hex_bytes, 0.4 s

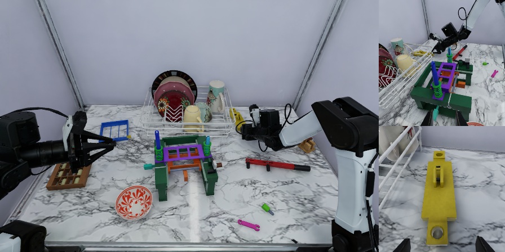R 277 602 705, -15 50 85, 99 1 17, 65. L -212 393 387, 88 19 43, 42 7 -90, 24. Camera 652, 1 64 77, 100 -2 0

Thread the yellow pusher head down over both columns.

8027F999C7E77EE7EE4A7800800800800800800BEB
